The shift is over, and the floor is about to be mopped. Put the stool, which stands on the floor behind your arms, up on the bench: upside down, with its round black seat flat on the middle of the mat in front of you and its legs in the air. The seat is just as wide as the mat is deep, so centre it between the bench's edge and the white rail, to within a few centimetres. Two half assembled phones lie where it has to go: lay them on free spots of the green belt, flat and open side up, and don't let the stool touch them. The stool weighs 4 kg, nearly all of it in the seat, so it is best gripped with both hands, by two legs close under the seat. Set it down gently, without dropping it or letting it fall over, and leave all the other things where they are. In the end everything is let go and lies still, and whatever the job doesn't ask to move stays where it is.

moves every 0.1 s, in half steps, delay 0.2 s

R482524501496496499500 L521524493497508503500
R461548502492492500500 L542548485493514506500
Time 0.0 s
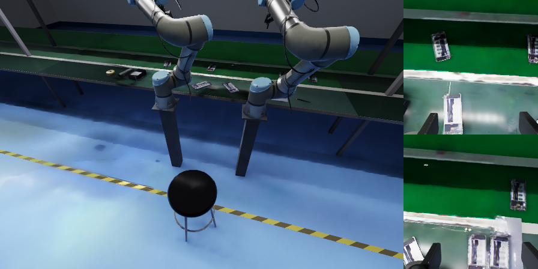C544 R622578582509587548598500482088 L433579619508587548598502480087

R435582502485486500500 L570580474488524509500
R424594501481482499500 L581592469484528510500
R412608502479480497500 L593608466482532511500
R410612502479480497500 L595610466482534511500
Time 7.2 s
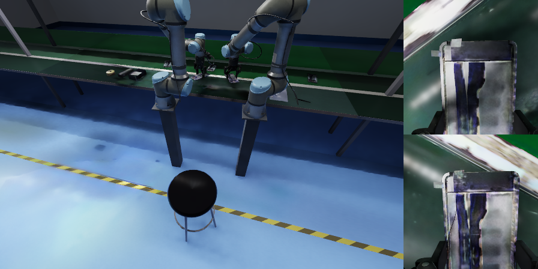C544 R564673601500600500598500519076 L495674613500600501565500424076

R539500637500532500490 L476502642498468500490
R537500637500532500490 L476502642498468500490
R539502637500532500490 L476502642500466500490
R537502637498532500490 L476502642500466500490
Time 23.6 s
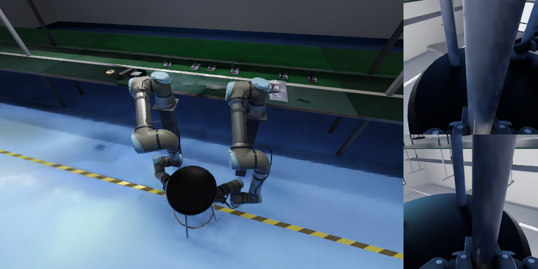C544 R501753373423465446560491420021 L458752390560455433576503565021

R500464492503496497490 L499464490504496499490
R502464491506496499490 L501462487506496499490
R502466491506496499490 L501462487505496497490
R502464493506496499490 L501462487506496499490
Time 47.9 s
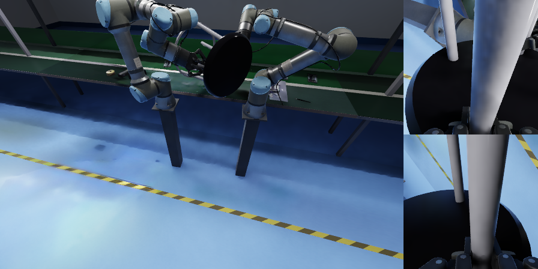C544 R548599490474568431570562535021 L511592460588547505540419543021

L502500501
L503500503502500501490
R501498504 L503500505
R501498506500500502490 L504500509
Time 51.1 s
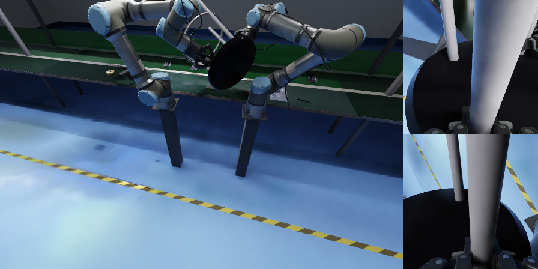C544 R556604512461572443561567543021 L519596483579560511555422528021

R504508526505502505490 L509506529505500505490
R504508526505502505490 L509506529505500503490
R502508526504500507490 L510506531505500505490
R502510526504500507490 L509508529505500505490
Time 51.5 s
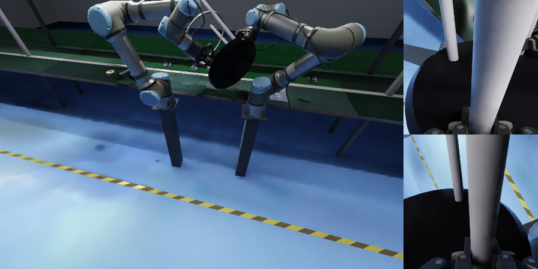C544 R557606517458573446559567544021 L520597488577562512558423525021

R502510526504500507490 L510508531505500505490
R502510526503502505490 L509508529505500503490
R502510526503502505490 L508508531505500503490
R502510526503502505490 L508508531505500505490
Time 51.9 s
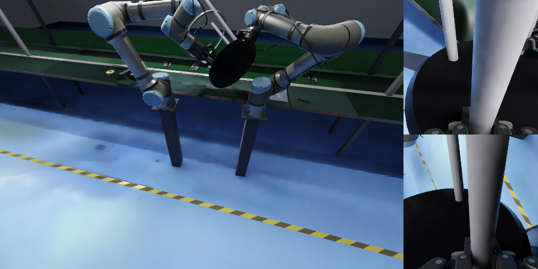C544 R558608522455573448557568546021 L521599493575564513561424523021

R502512526505502505490 L508510531505502505490
R502512524505502505490 L507510529505502505490
R502514524503502505490 L507510529505500503490
R502514524503500505490 L509510529505500503490
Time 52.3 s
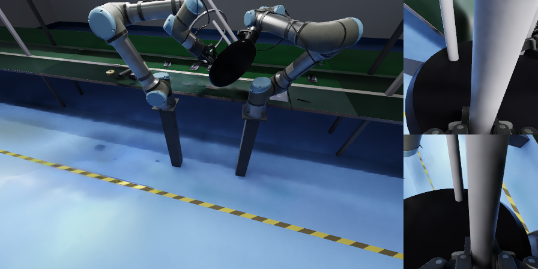C544 R558610528452573451555568548021 L522601499573567515564426519021

R502514524503500505490 L507512529505500503490
R500514525504500507490 L507512529505500505490
R500514525503502505490 L505510530505500505490
R500514525503502505490 L505512530505500505490
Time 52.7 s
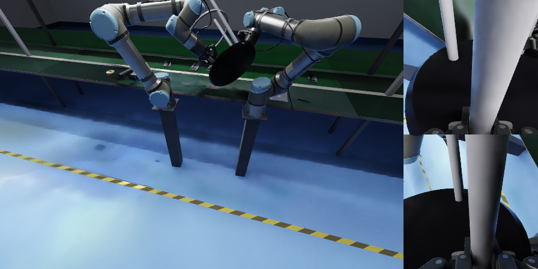C544 R559612533450573454553568550021 L522603503571568517566427517021

R500514525503502505490 L505512530
R500516523503500505490 L505512530505500503490
R498514523503500505490 L505512528505500503490
R498514523503502505490 L505512528505502505490
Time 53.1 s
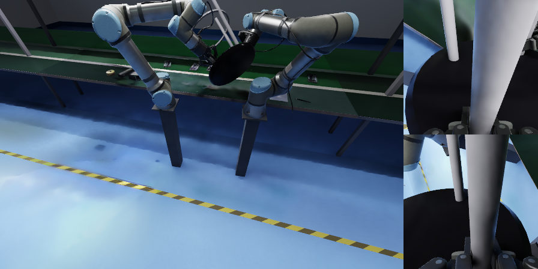C544 R559615538447573456551569552021 L523605509569570518568428515021

R500516525503502505490 L505514530505500503490
R498516525503502505490 L505514528505502503490
R498514523503500505490 L505512528505500503490
R498516523 L505512528505500503490
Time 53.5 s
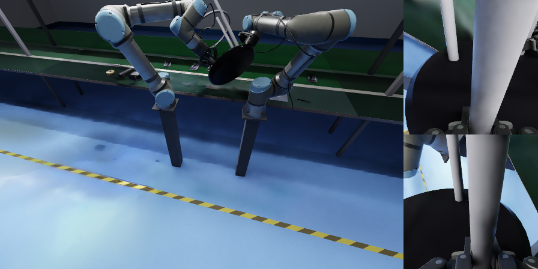C544 R559618543445572459550568554021 L523608513567571520570430512021

R498516523503500505490 L503514528505500503490
R496516524503502505490 L503516528505500503490
R496516524505502505490 L503514528505502503490
R496516524503502505490 L503514528505500503490
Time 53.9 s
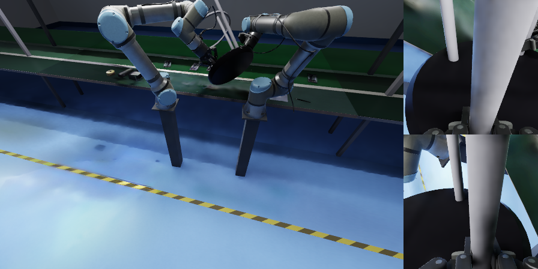C544 R559621548443572461548568555021 L523611518566572522572432509021

R498516523503500505490 L503514528505502503490
R498516523503500505490 L505514528505500503490
R496516524503500505490 L503514528505500503490
R496516524503502505490 L503514528505500503490
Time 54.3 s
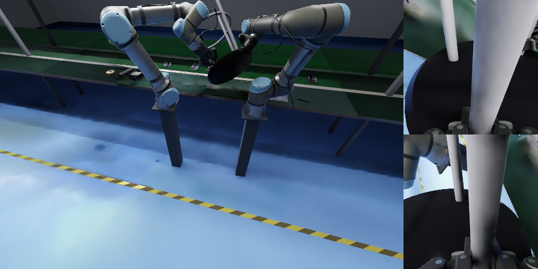C544 R559623552441572463547568557021 L522613522564573523574433507021

R496516524503502505490 L501516529505500503490
R496516524503502503490 L503516528507502502490
R496518524505500505490 L502516526507502502490
R495516522505500505490 L502516526505502503490
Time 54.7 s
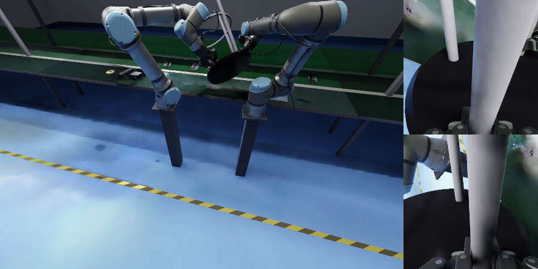C544 R558626557439571466545567559021 L522616527562574525576435505021

R495516522505500505490 L502516526505500503490
R494516524503500503490 L501516529505500503490
R494518524503500505490 L501516529507500504490
R494518524503502505490 L501516529505500503490
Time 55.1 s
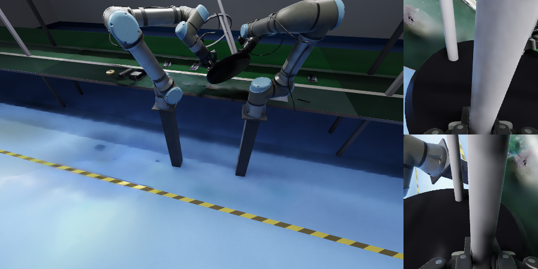C544 R558629561437571468544566561021 L522619532560575527577437502021

R494516524505502505490 L502516526507500502490
R493516522505502505490 L501516527505502503490
R493514520505500505490 L500514525507502502490
R494514518503500505490 L500514525505502503490
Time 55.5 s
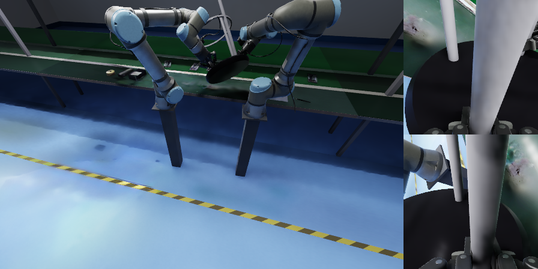C544 R557632567435570471543565563021 L521622536558575530579439500021

R495512514 L501512520505500503490
R497510511503500503490 L502510518
R496506507 L503506512
R495504505 L504504509502500500490
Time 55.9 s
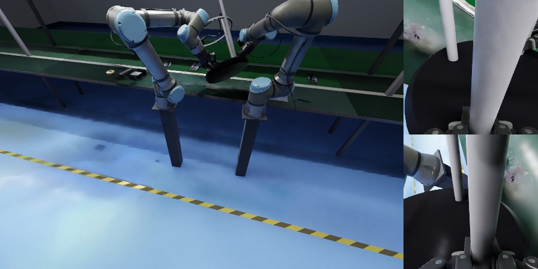C544 R556635570434570473541564565021 L521625540556576532581441498021

R496502501 L503500505
L505500503
R497498497 L504498501
R497498497 L504498501
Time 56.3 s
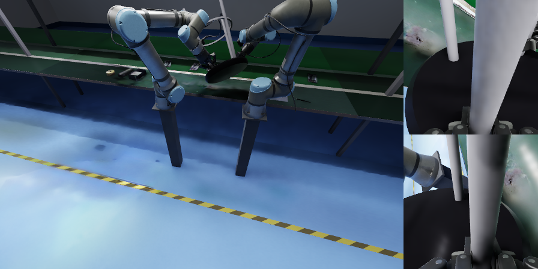C544 R556635571433570474541564565021 L520625541556576533581441498021

R497498497 L505498503
R497498497 L504498501
R497498497 L504498501
R497498497 L504498501
R498500499 L503500503
R498500500500500502490 L503500505
R498504507 L502504510504502499490
R497506511503502503490 L501506512
R496510516503502505490 L500510516507502502490
R496512517505502505490 L499512519505500503490
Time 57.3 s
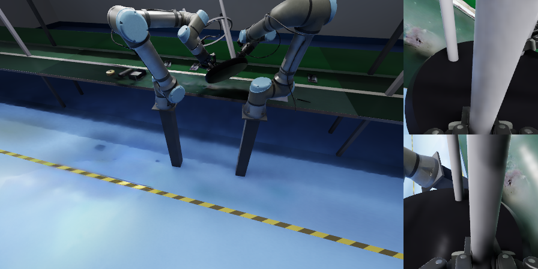C544 R556636572433569474541564566021 L520626542556576533581441497021

R495516520505500505490 L497516521507500504490
R495516522505500505490 L497518521505500503490
R494516524507500504490 L498518523507502504490
R495516522507502504490 L496518524507502504490
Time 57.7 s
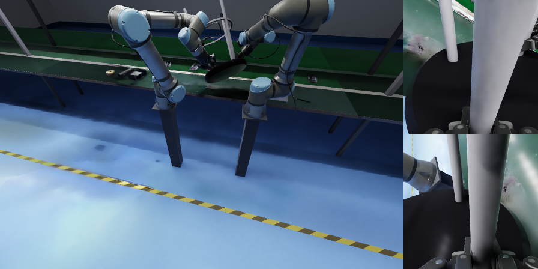C544 R555638576431568477539562568021 L520628545555575536582443494021

R493516522507502504490 L495518522507502504490
R495516520505502505490 L495516520507500504490
R495514520507500504490 L497516519507502504490
R494514518507500504490 L497516519507502504490
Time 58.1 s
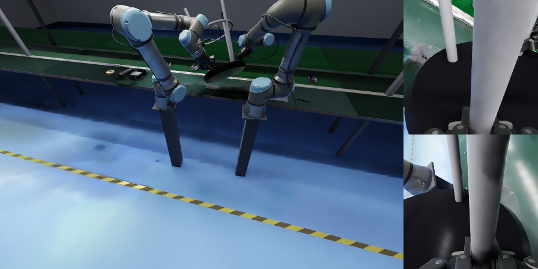C544 R554641580429567481538560570021 L519631550553575539584446491021

R494514518507500504490 L496516517505502505490
R494514518505502505490 L496516517505500503490
R496512516507502504490 L496516517507502502490
R496512516507502504490 L496516517507502504490
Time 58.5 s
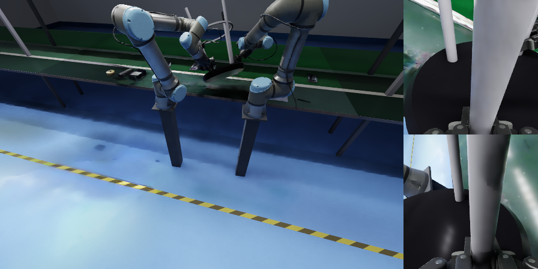C544 R553643584427566484537558573021 L518634553551575542585449488021

R495512514507502504490 L496512516507502504490
R494512516505502505490 L496512516507500504490
R495510514507500504490 L495512514507502502490
R495510514507500504490 L497512513507502504490
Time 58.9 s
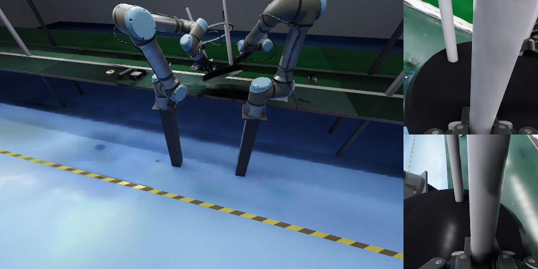C544 R552645588425565488536555575021 L516637557549574546586452485021

R495508512507500504490 L497512513507502504490
R495510512507502502490 L497512513507500504490
R495508512507502502490 L495512514507502502490
R495508512507502504490 L497512511507502502490
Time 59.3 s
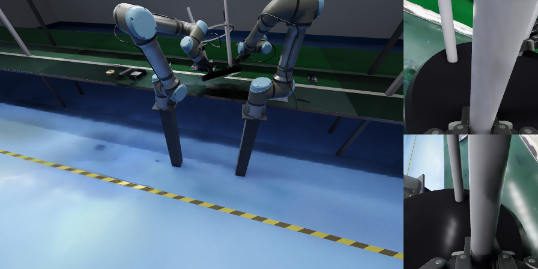C544 R551647590423563491535553577021 L516639559548573548587454482021

R494508510507500504490 L497510511507502502490
R496508509507500504490 L496510509507502504490
R496506509507502504490 L496510509507502504490
R496506509507502504490 L496512509507502504490
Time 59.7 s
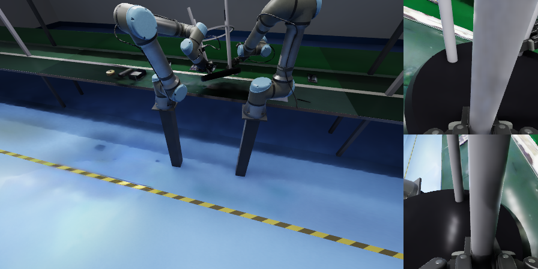C544 R550648593422562495534550580021 L515641562547572552588457479021

R496506507507502504490 L496510509507500502490
R496506507507500502490 L496510509507502504490
R496506507507500502490 L496510509507502504490
R496506507507502502490 L498510507507502504490
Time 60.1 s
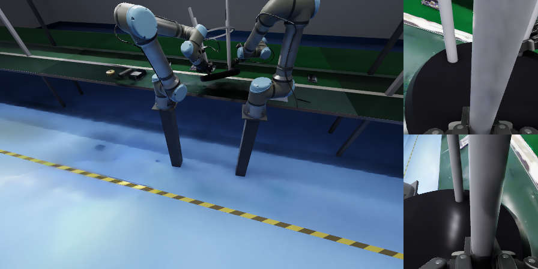C544 R550649595420560498534547582021 L514643563546570555589460477021

R496506507507502504490 L497510505507502502490
R496506507507502504490 L497510505507502502490
R496504507507500504490 L496510507507502502490
R495504505507500504490 L496510507507500504490
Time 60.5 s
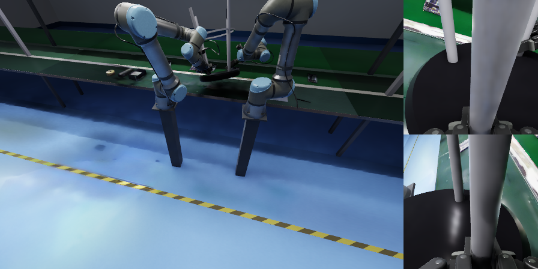C544 R549650597419558502533544584021 L513644565544569558590464474021

R495504505507500504490 L496510507507500504490
R495506505507502504490 L495510505507502504490
R495504505507502504490 L496508507507502502490
R495504505507502502490 L495508505507502502490
